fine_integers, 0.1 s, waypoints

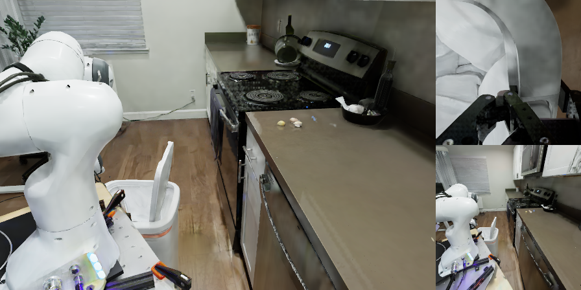R 112 558 -361, 0 0 -100, -78 62 0, 43. Camera -30 -498 445, 55 69 -47, 78 -62 0
11169,55823,-36085,-13645,28293,26,4302

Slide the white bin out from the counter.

11618,55862,-35761,-13508,28393,22,313
